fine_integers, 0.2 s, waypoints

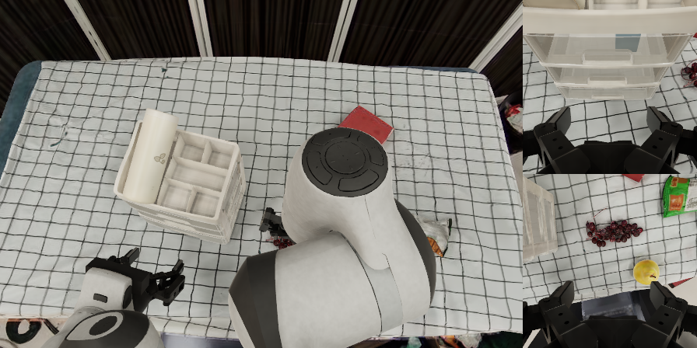R 388 -67 262, 0 0 -100, -18 -98 0, 85. L 350 207 152, 67 -12 -74, -17 -98 0, 85. Camera 266 -11 849, 37 4 -93, 9 -100 -1
38791,-6653,26232,31272,-2801,-34,8498,35034,20745,15164,28572,-2495,11127,8497

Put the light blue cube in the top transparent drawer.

done
